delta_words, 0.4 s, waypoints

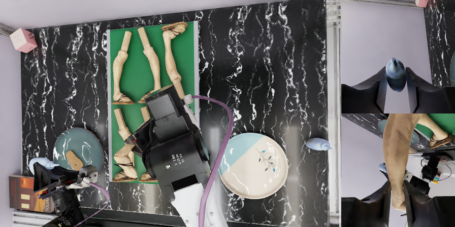R -191 476 -77, -67 74 -4, 47 38 -80, 20. L -469 500 -154, -43 8 90, 15 99 -2, 29. Camera 705, -20 98 -1, 98 20 0

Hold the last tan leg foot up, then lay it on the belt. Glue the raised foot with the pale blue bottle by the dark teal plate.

R close 20 L left 43 down 12 away 11 tipaway 10 ccw 3 tipright 17 close 29
